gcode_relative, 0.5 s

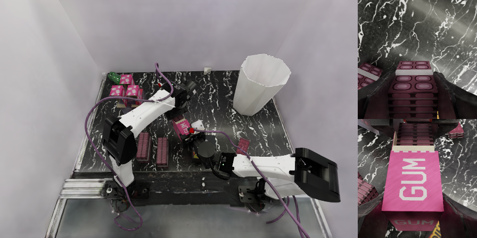R 230 38 178, 86 49 -15, 50 -86 1, 54. L 333 98 164, 44 24 -86, 51 -86 2, 48. Camera -103 45 850, 51 4 -86, 3 -100 -2

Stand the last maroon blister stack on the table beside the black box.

T1 G91 G1 X-33.6 Y-19.4 Z1.8 A0.1 B-0.3 C-0.3 S13.0
T2 G91 G1 X-4.6 Y0.0 Z-4.3 A-3.9 B6.9 C-3.1 S4.0
